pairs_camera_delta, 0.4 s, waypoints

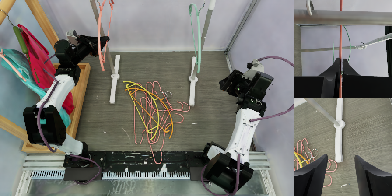R 366 -66 817, -2 -54 84, 93 30 21, 49. L -184 -263 786, 61 -73 32, -6 -44 -89, 4. Camera 941, -1 -49 -87

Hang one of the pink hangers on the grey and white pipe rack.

R: position x=+0 y=+0 z=+0 grip=+1 | L: position x=+1 y=-5 z=+29 rotation rx=+0.3 ry=+0.0 rz=+0.0 grip=-4
